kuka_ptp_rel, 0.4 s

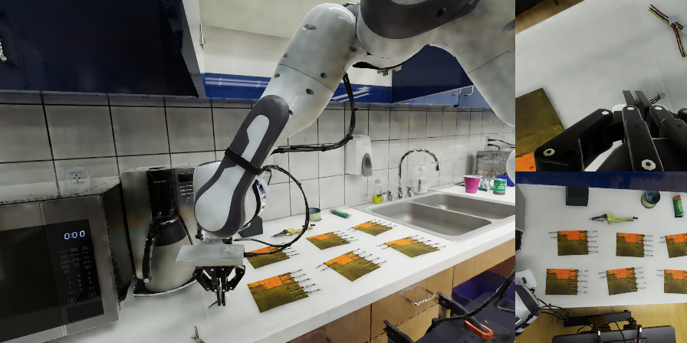R joints 44 31 -2 -118 3 148 63, 434 396 42, -1 0 -100, 42 91 0, 7. Camera -46 487 424, 91 -39 -13, -40 -91 -5

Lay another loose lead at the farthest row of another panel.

PTP_REL {A1 0.10, A2 2.12, A3 -0.01, A4 0.54, A5 0.29, A6 1.56, A7 -0.16}
GRIP(0.3)
